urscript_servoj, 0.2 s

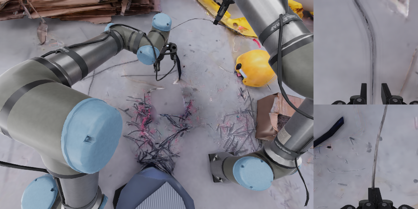R joints -80 -123 -58 -91 90 -49, 733 -381 251, 0 0 -100, 86 -50 0, 3. L joints -117 -127 -79 -65 92 64, 572 -56 74, -1 1 -100, -100 1 1, 23. Camera 115 17 758, 32 -8 -94, -8 -100 6
servoj([-1.3888, -2.1516, -1.0060, -1.5802, 1.5624, -0.8635]) # right
rq_move(245) # right
servoj([-2.0383, -2.2192, -1.3704, -1.1315, 1.5989, 1.1106]) # left
rq_move(187) # left

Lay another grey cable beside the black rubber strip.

rq_move(255) # right
servoj([-1.9638, -2.1640, -1.3829, -1.1667, 1.6019, 1.1269]) # left
